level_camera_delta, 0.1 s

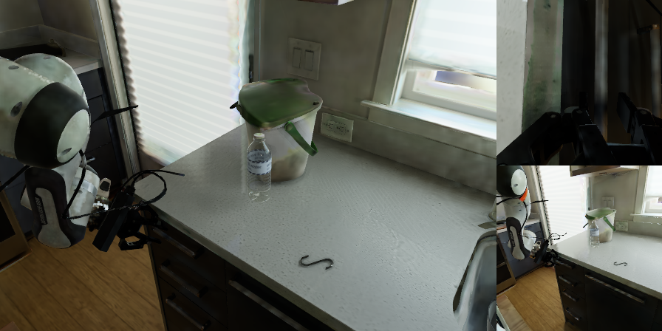R -239 710 747, 74 62 24, -43 72 -54, 31. Camera 638, 0 55 84, 100 0 0

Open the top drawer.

R500500500500500500469
